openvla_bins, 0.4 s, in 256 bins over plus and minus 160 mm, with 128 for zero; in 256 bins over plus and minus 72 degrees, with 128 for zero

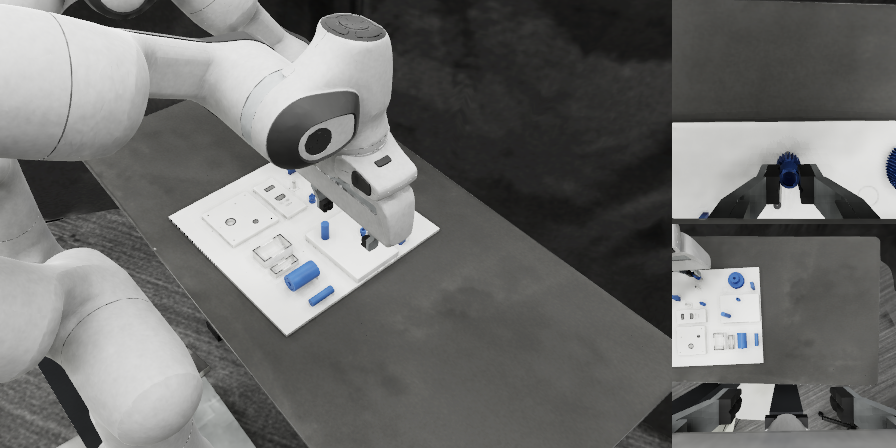R 15 -4 870, -1 70 71, 64 55 -54, 78. L 24 -123 1363, 0 71 70, 66 53 -53, 14. Camera 922, 0 -71 -71

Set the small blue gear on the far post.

128 128 128 128 128 128 255 128 134 134 128 128 128 0
